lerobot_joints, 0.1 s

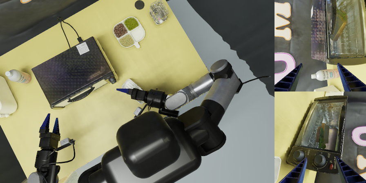R joints -37 -63 91 -131 60 42 -79, 294 -20 170, 60 73 -34, 21 26 94, 59. L joints 44 65 15 -121 -11 -24 106, 334 319 248, 79 -54 -30, -34 2 -94, 74. Camera 171 -48 1347, 7 -4 -100, -50 -87 0
{"right_j1.pos": -37.0, "right_j2.pos": -63.5, "right_j3.pos": 90.9, "right_j4.pos": -130.8, "right_j5.pos": 60.2, "right_j6.pos": 42.0, "right_j7.pos": -78.6, "right_grip.pos": 57, "left_j1.pos": 44.3, "left_j2.pos": 65.3, "left_j3.pos": 14.8, "left_j4.pos": -120.6, "left_j5.pos": -10.8, "left_j6.pos": -23.5, "left_j7.pos": 106.0, "left_grip.pos": 72}

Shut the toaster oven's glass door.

{"right_j1.pos": -37.0, "right_j2.pos": -63.5, "right_j3.pos": 90.9, "right_j4.pos": -130.8, "right_j5.pos": 60.2, "right_j6.pos": 42.0, "right_j7.pos": -78.6, "right_grip.pos": 58, "left_j1.pos": 44.5, "left_j2.pos": 65.1, "left_j3.pos": 14.6, "left_j4.pos": -120.9, "left_j5.pos": -10.8, "left_j6.pos": -23.5, "left_j7.pos": 106.0, "left_grip.pos": 73}
